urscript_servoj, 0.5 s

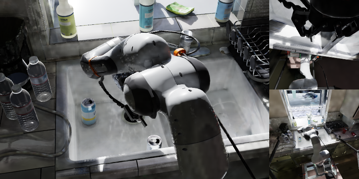R joints 15 44 0 -80 -14 58 -6, 437 45 18, -83 -42 -37, 42 -90 9, 80. Camera -261 239 890, 70 -12 -71, -17 -99 0
servoj([0.2592, 0.7753, -0.0081, -1.4024, -0.2530, 1.0161, -0.1090])
rq_move(20)

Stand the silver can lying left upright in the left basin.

servoj([0.0545, 0.1893, -0.0669, -2.0269, -0.3213, 1.5268, -0.3862])
rq_move(1)
